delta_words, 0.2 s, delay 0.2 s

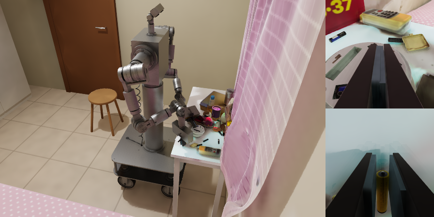R 136 1104 1208, 10 99 8, -61 0 79, 9. L 224 1070 1357, 39 30 -87, -92 1 -40, 0. Base. Camera 1138, 0 56 83, 100 0 0

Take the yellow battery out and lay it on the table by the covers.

R left 5 down 18 near 2 tipaway 0 close 9 L left 1 down 3 away 1 tipaway 1 tipleft 1
